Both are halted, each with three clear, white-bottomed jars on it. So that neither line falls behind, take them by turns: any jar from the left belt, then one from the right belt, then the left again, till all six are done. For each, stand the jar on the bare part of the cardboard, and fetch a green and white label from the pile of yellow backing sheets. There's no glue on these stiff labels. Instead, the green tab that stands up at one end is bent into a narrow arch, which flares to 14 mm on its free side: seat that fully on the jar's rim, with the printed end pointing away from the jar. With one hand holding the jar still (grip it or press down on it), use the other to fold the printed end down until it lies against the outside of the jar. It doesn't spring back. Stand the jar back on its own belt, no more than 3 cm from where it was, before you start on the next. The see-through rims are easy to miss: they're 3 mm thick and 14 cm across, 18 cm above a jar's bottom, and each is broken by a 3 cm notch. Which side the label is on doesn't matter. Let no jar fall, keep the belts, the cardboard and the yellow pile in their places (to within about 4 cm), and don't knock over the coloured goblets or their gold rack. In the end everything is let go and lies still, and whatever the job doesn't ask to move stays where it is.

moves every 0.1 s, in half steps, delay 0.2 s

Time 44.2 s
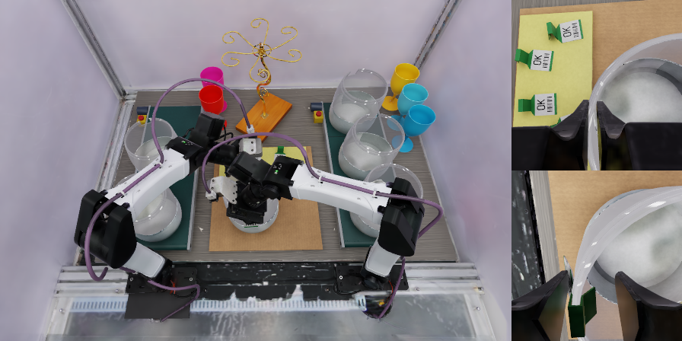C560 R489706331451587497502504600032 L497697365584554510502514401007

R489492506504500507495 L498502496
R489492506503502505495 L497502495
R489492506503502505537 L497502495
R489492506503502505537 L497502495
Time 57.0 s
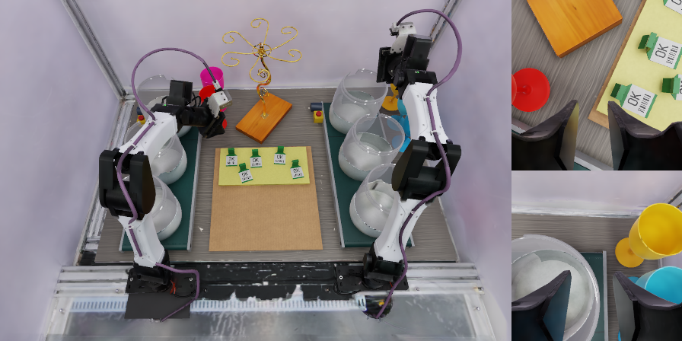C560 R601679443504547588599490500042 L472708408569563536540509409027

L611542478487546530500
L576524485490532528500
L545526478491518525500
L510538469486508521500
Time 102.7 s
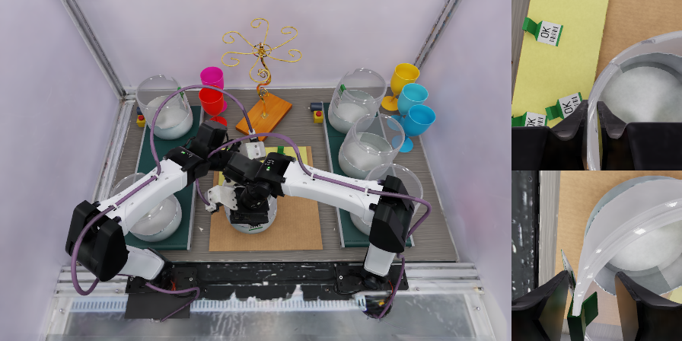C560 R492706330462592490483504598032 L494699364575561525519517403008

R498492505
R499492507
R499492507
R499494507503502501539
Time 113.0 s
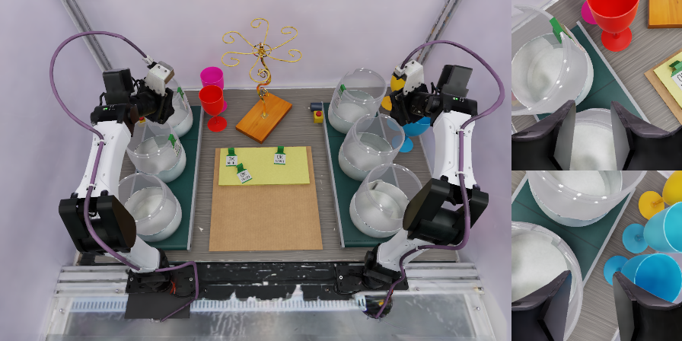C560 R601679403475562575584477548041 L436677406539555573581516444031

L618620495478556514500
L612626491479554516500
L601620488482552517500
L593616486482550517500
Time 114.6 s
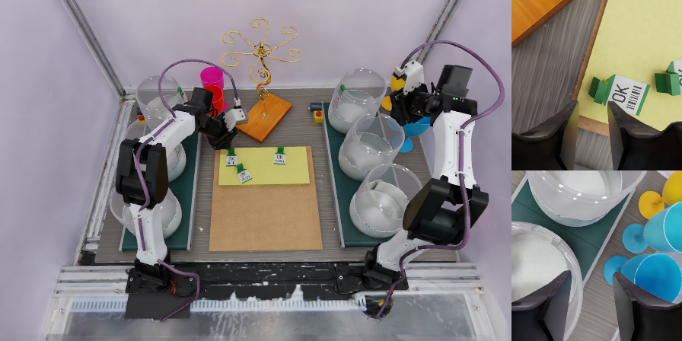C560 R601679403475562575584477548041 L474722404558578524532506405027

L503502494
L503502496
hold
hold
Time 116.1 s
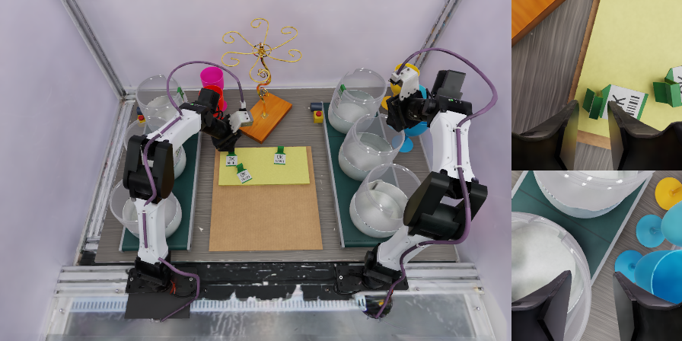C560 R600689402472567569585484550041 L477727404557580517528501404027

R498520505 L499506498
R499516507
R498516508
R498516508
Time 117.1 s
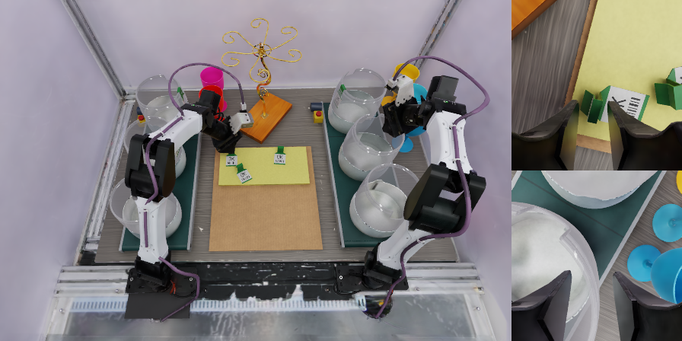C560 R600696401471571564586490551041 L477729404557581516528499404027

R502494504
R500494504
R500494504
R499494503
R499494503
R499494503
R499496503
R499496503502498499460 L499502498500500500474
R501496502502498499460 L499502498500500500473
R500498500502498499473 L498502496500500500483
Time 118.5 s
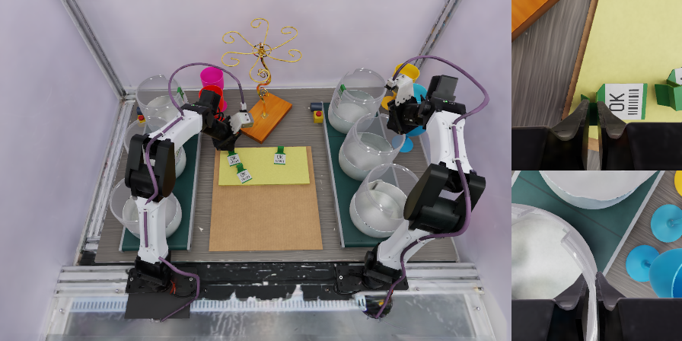C560 R600696402471571564586489550007 L477729404557580516528499404008

R484472491493484504494 L496468497506500499493
R462448498495478503494 L498440496507500496493
R440430503497476504494 L498410496506502494493
R402426504501470506494 L499378487506506490493
R375430500501468506494 L502348478507508487493
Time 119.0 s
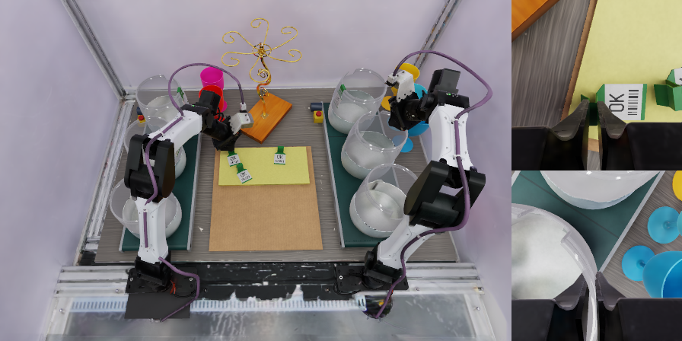C560 R600692403470573562583488555007 L477729403558580516528499404008

R348452481499464507494 L506322465511512487493
R337466464498462508494 L503314448511512487493
R331480438498462508494 L504316425508514489493
R332480414499462507494 L506322408504516491493
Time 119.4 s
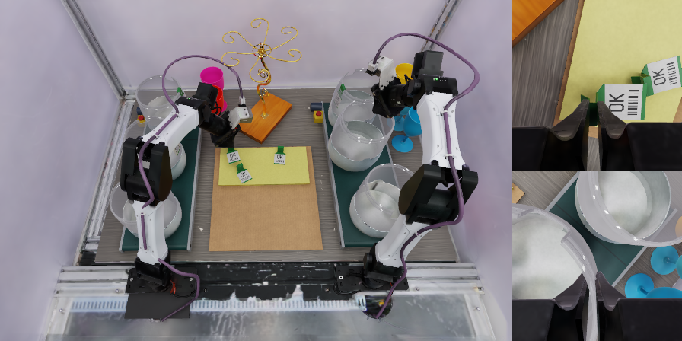C560 R582682406461571558572485568007 L478716400561578514524498403008

R337478394499462507494 L514324392501518493493
R343472388504462507494 L522326378499518494493
R350476389507462508494 L532330359497520495493
R353488387504462507494 L535334344497520495493
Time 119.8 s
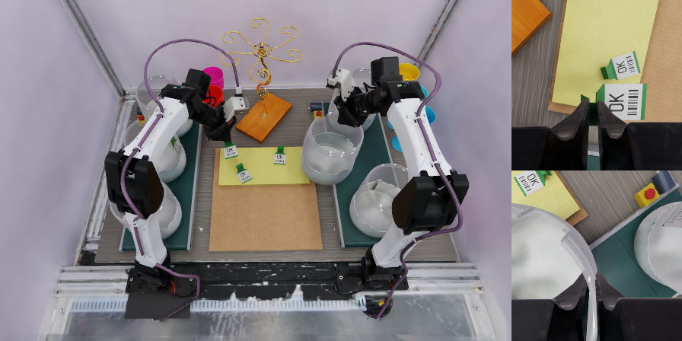C560 R555683395448573544554488583007 L478695390564576512518499402008

R361500392504460507494 L540348332495518496493
R362506398505458509494 L546362326494516497493
R381520412505458509494 L558392322492514498493
R396532423505458509494 L563416324493510499493
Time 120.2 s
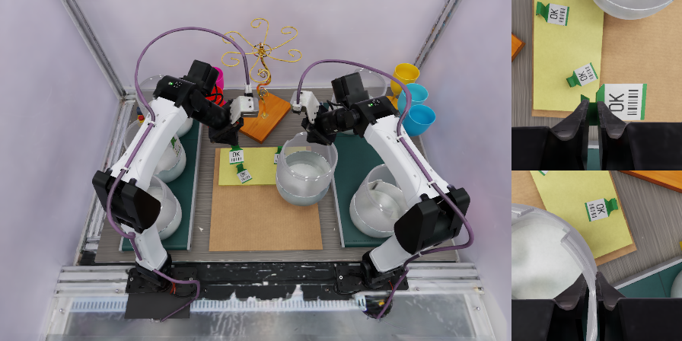C560 R530683378438572530531487594007 L486675371567574504505500400008

R423544442505462509494 L567458335494508501493
R441552455504464507494 L568488351496504502493
R460548472503470510494 L570532382499500503493
R469542485501476511494 L578554414504498500493
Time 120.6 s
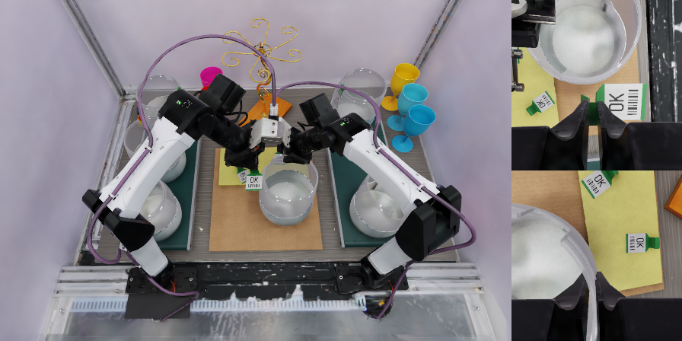C560 R515691366434573516511488599007 L500665343567573491490497401008

R477536492500482512494 L572562453509496495493
R482534492499488510494 L567556481511494492493
R486532487496490509494 L549530510517494489493
R490530482493492508494 L534508525519494485493
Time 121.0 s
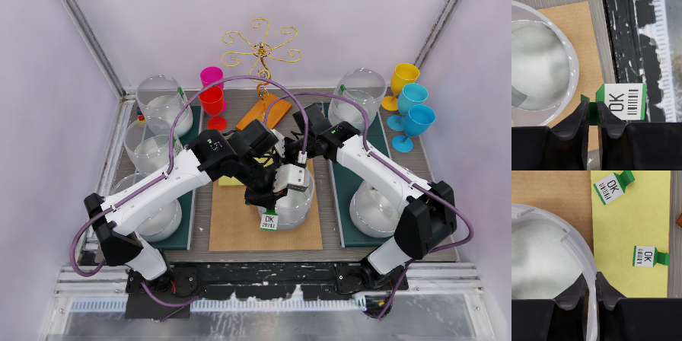C560 R512698365433573512502486599007 L510679325561577481481491402008

R490522482493494508494 L522486527517494486493
R489514483493494508494 L512480521514494488493
R491512484493494508494 L507474517513494491493
R493512483492496507494 L503474514511494492493
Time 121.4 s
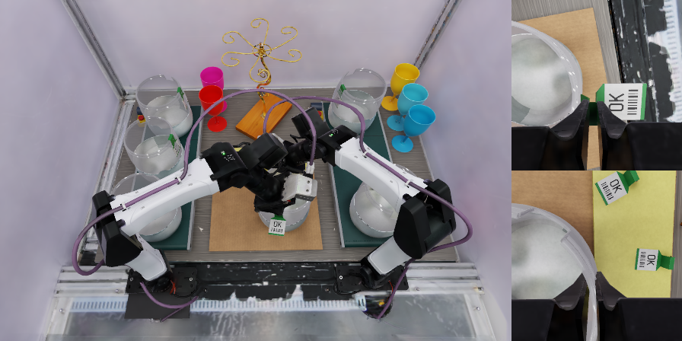C560 R512701365432572511501485599007 L514685325563576484481494402008

R493510483492496507494 L501474513511494494493
R493512483492496507494 L500474512511496494493
R496510484494496506494 L499474510508496493493
R499508485495498503494 L499476507506498494493
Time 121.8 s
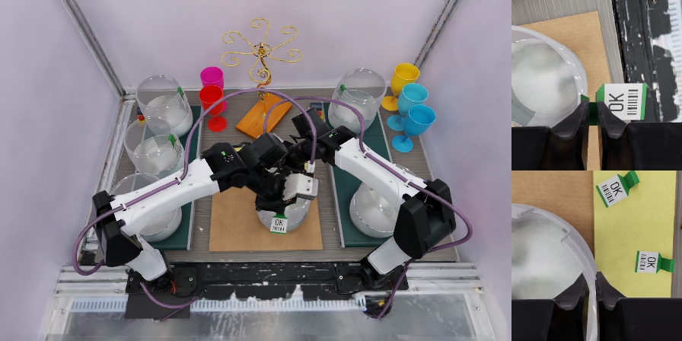C560 R511701365431572511500485599007 L515685326564576486482496402008

R502506487494498501494 L502480504504498495493
R503506489 L504488503
R503508489495500498494 L505492504
R503508489 L505492502
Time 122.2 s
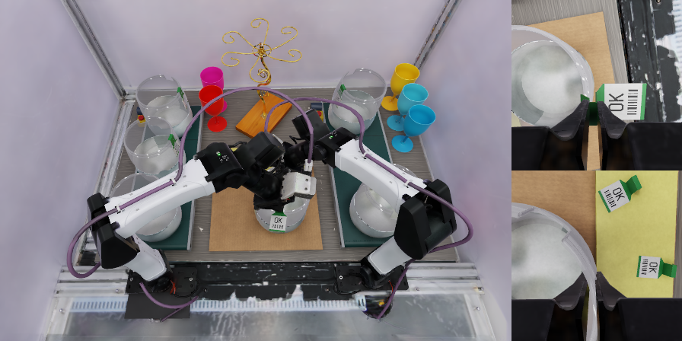C560 R511701364429570510499486599007 L514683327565575489483500401008

R503508489 L505494502
R502508492495500498494 L504498500
R502508492495500498494
R502508492495500498494 L502504499
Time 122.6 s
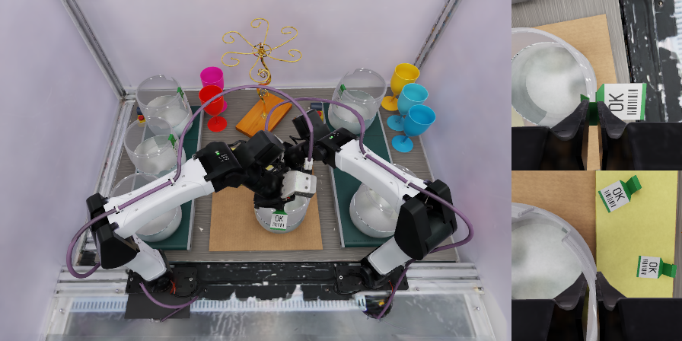C560 R511701364429570510499485599007 L515682327566574490484501401008

R502508492495500498494 L502504499
R502508492495500498494 L501506497
R502508492495500498494 L501506497
R502508492495500498494 L501506497
R502508492 L500506500
R502508492 L500506500
R502506492 L500506500
R502508492 L500504500
R502508492
R502508492
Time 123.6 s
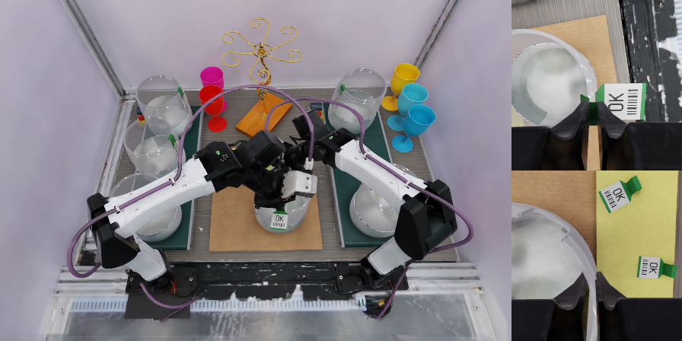C560 R511701364429570510499485599007 L515682327566575490483501401008

R502508492
R503502496497500499494 L503506501
R500496500500500500494 L506512503497500504493
R500496500 L506524503497500506493
L506532503493500508493
L507532505493500508493
L506528506495500507493
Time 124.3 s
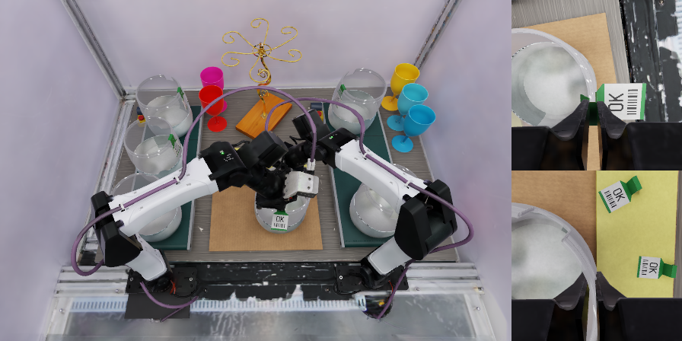C560 R511701364429570510499485599007 L515684328564576488483499401008

L503522505496500505493
L501518502496500505493
L500514500
L499518498496500505493
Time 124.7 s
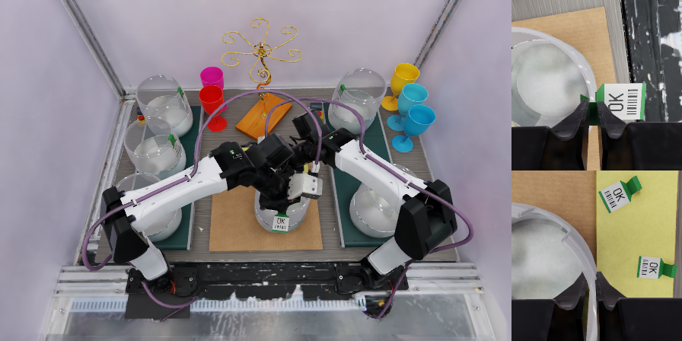C560 R511701364429570510499485599007 L517689328561578487484496401008

L499522498496500505493
L499526498495500507493
L496522497497500506493
L496518497
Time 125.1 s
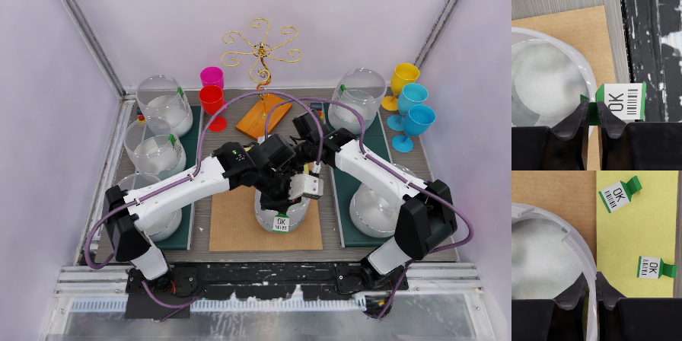C560 R511701364429570510499485599007 L517690328560579486484495401008

L495512498
L494510501
L494510501
L494512501
L495510498
L495510498
L495510498
R497494504 L496508502
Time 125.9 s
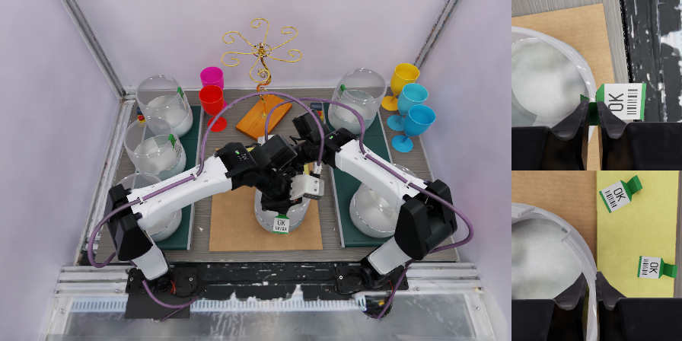C560 R511701364429570509499486599007 L517691328559580485484493402008

R497494506 L496506502
R497494506 L496504502
R497494506 L496504502
R497494506 L496504502
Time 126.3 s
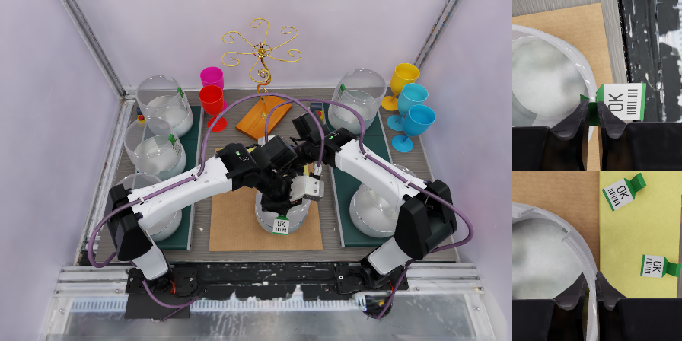C560 R511702363430571508499487599007 L517692328558580484484492402008

R497494506 L496502502
R497494506 L496502502
R496494505 L496502502
R496494505 L496502502
R496494505
R497494504 L498500501500500500540
R497494504 L497500499500500500540
R497494504 L497500499500500500540
R497496504 L501494497498502496516
R499498503 L503492496498502496512
L503492496498502496506
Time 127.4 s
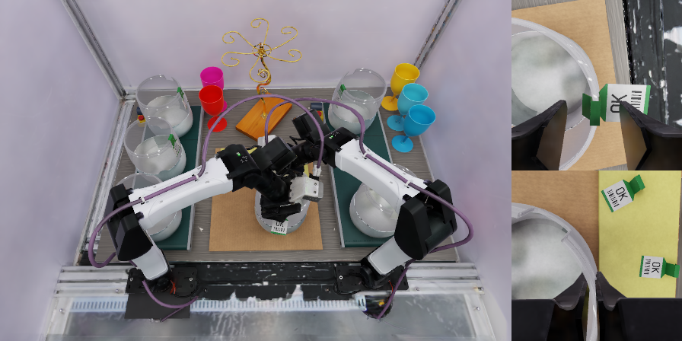C560 R511701364429570509499487599007 L516694328557581486485493401051

L503492496
L503492496
L503492496
L503518489495504503500
L502544483491506509500
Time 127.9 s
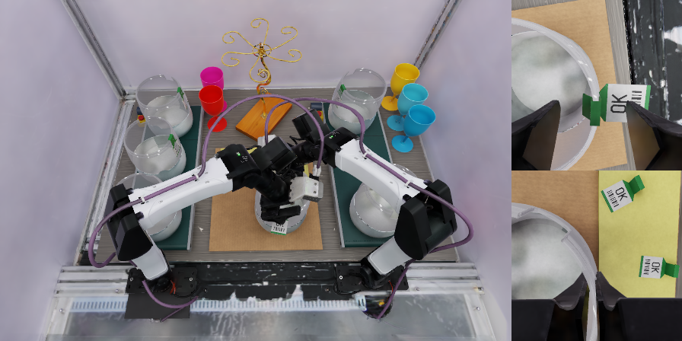C560 R511701364429570509499487599007 L516694328557581486485493401060

L501566486494504515500
L501584490499502519500
L506576503511498517500
L508564514523496513500
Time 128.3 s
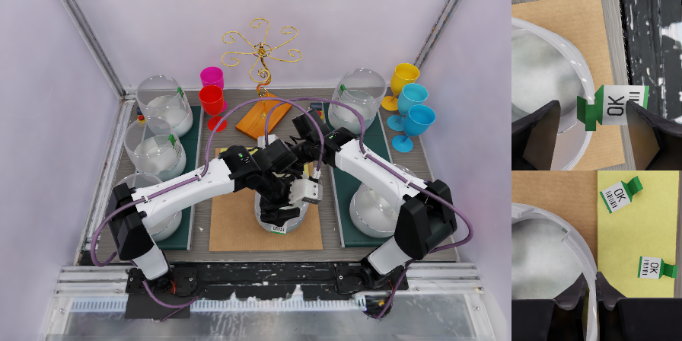C560 R511701364429570509499486599007 L515697327554582483484490402060

L509544520521494509494
L506524528515494506494
L506512527511494503500
L507512526510494501500
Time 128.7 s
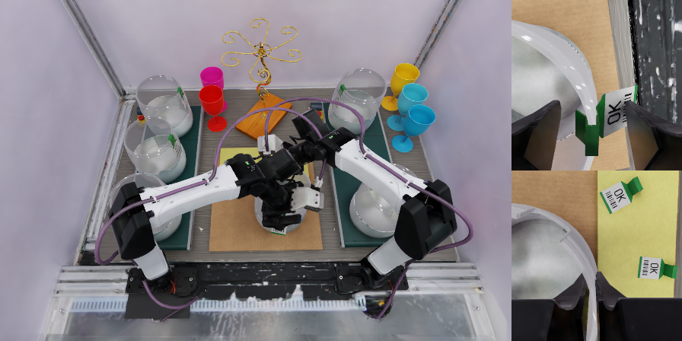C560 R511701364429570509499486599007 L516703327551585486484494402057

L506512524510494501500
L506512524510494501500
L506512524511494503500
L506512524511494503500
L508510523508494502500
L507510521508494502500
L508506518507496501500
L507500512506498499500
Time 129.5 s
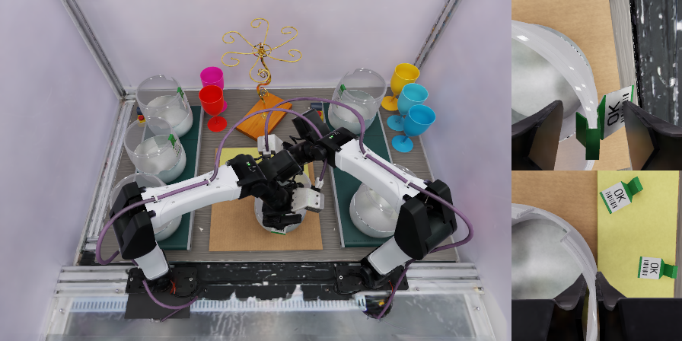C560 R511701364429570509499486599007 L516704328551585487484495401055

L506496506
L504494503
L504494503
L504494503
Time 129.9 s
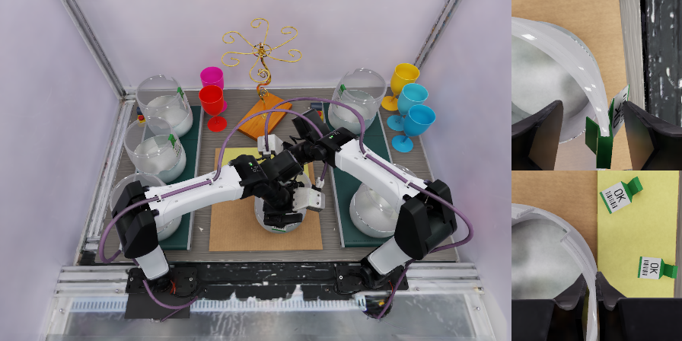C560 R511701364429570509499486599007 L516705329550586490486497401055

L504494503
L504494503
L504494503
L503494501
L504494503
L503494501
L503494501501500497460
L503494501501500497460
L503494501501500497469
R501506490 L504494500
R501506490 L504494500
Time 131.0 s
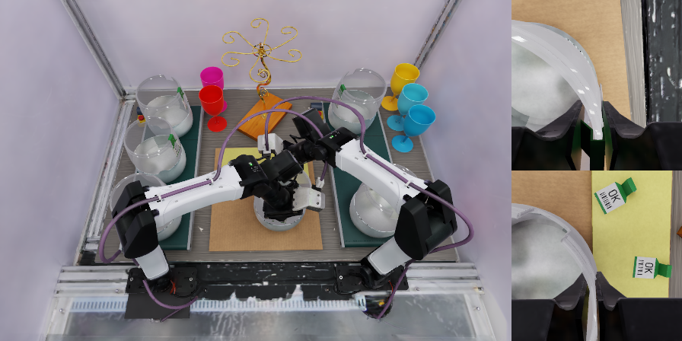C560 R511700365429569511500484599007 L516705330549586490486497401017

R501506490 L504496500
R501506490 L504496500
R501506490 L504496500499500498538
R502506492 L503496501499500498538
R502504492 L500498496497500499529
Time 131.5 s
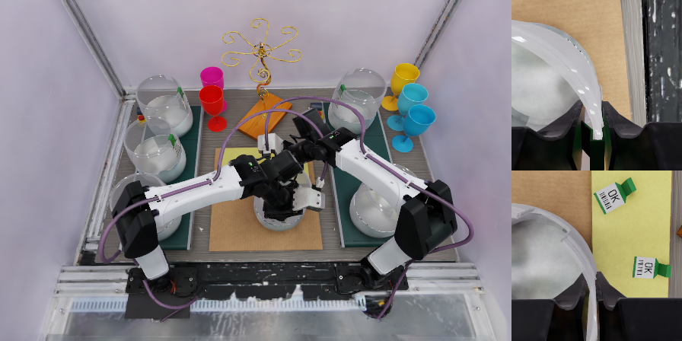C560 R511700365429569511500484599007 L516705330550586491486498401020

R500502496 L489502483491502505500
L484504479490504508500
L484504479492502507500
L487504480492502507500
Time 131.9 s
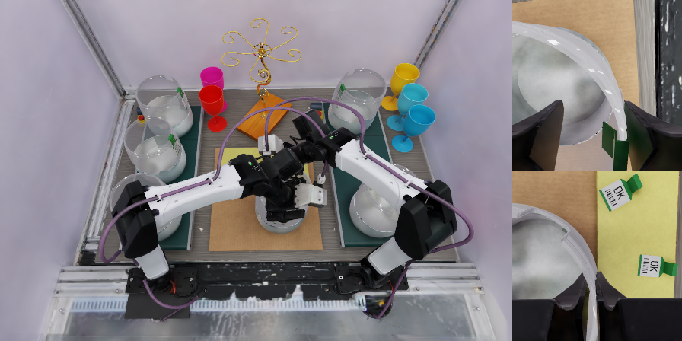C560 R511701364430570510499486599007 L518704333553585495488502401054

R496498502 L488502482491502505500
R496496505 L491500484493502504500
R497496506 L496498489
R497496506 L501498493
